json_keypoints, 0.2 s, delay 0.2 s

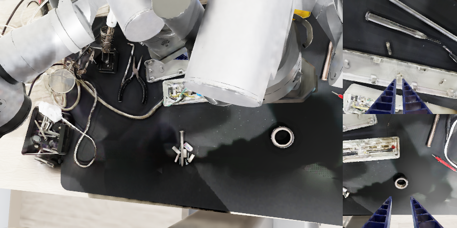R 262 -168 165, 0 0 -100, 1 -100 0, 31. L 387 21 32, 0 0 -100, 43 -90 0, 12. Camera 179 -209 696, 10 38 -92, 3 -92 -38
{"right": {"points": [261.5, -168.3, 285.1, 261.7, -142.8, 165.1, 262.2, -193.6, 165.0]}, "left": {"points": [386.4, 22.0, 152.0, 393.3, 7.2, 32.1, 379.8, 35.7, 31.9]}}

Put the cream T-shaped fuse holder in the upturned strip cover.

{"right": {"points": [261.3, -168.5, 285.0, 261.6, -143.4, 165.0, 262.2, -193.3, 165.0]}, "left": {"points": [385.2, 22.6, 169.8, 394.5, 2.5, 49.9, 376.5, 41.4, 49.7]}}
